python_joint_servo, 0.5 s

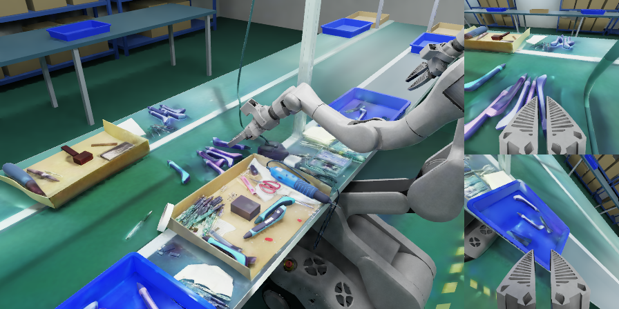R joints -141 -30 68 -154 -13 -54 73, 286 -522 195, 56 -14 -82, 49 -74 46, 40. L joints 53 -3 12 -73 -33 54 41, 759 155 35, 69 13 -71, 19 -98 0, 19. Camera -33 1182 792, 52 -67 -53, -79 -61 0
right.servo_j([-2.467, -0.531, 1.195, -2.683, -0.232, -0.942, 1.266])
right.gripper.move(0.040)
left.servo_j([0.919, -0.051, 0.206, -1.274, -0.570, 0.934, 0.714])
left.gripper.move(0.019)

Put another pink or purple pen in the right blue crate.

right.gripper.move(0.042)
left.servo_j([0.899, -0.034, 0.126, -1.437, -0.628, 1.129, 0.780])
left.gripper.move(0.000)
